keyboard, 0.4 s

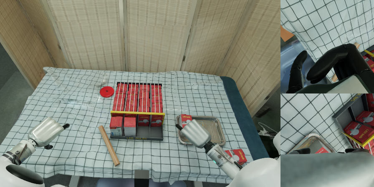R 223 685 367, -19 89 41, -72 -41 57, 74, tips -15 81 132, -25 145 140, -30 84 91, -39 83 66, -55 82 58. L -341 659 329, 7 98 21, 50 -22 84, 87, tips 2 72 139, 14 150 148, 20 81 84, 34 84 73, 49 86 63. Camera 827, 1 75 66, 100 -2 0

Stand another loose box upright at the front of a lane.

R> d57 f3 s10 k8 e5 j6 z10 thumb 0 -1 1 index 0 2 0 L> z2
